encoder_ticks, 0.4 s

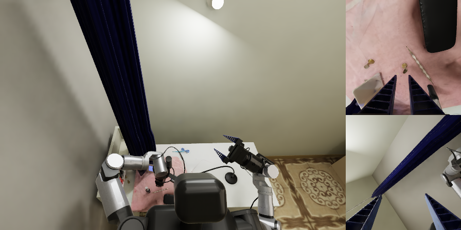R joints -12 -34 -25 -105 -141 65 -22, 383 -204 437, 44 81 38, -55 58 -60, 84. L joints 82 167 78 -107 87 57 125, 343 115 55, 1 -5 -100, -92 39 -3, 25. Camera -96 56 1184, 68 -2 -73, -5 -100 -1
1910,1663,1769,854,448,2788,1800,84,2985,3952,2937,830,3039,2701,3469,25

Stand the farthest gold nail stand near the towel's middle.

1910,1663,1769,854,448,2788,1800,85,3053,4010,3026,884,2900,2744,3613,26
